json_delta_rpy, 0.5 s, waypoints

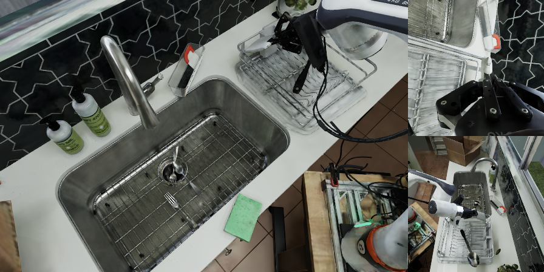R 350 -562 452, 65 -28 -70, 57 -42 70, 5. Camera 514 107 1043, 4 -47 -88, -100 -7 -1

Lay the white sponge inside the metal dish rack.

{"arm": {"position": {"x": -50.2, "y": -15.6, "z": -43.0}, "rotation": {"roll": -2.4, "pitch": -3.3, "yaw": -5.6}, "grip": 0.00}}
